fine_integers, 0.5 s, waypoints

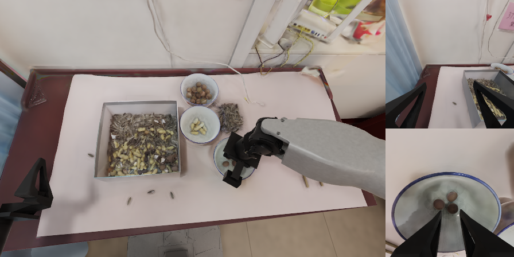R 422 -189 50, 2 5 -100, 51 86 5, 35. L 378 295 244, 99 1 -14, 1 -100 0, 89. Camera 298 3 603, 38 -11 -92, -6 -99 10
42207,-18899,5028,8348,30246,865,3466,37768,29487,24426,-23702,-68,-20573,8898

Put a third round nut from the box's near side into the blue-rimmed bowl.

42545,-21426,14528,11305,30785,1470,3594,37816,29591,24446,-23737,-124,-20506,8902
